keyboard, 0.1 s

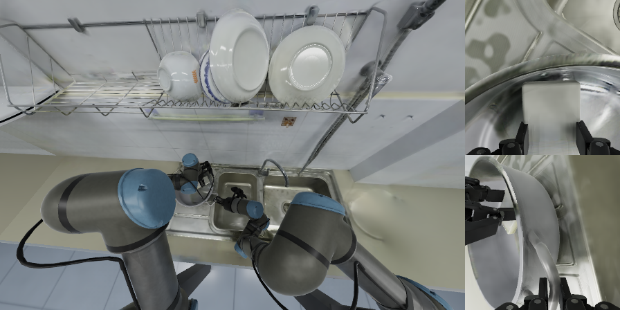R -140 863 201, -72 63 30, 58 78 -24, 13. L -251 894 339, -1 100 0, 48 0 -88, 47. Camera 941, -4 85 53, 100 4 0

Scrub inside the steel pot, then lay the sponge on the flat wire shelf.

R> d1 x13 L> d3 s6 e6 x21
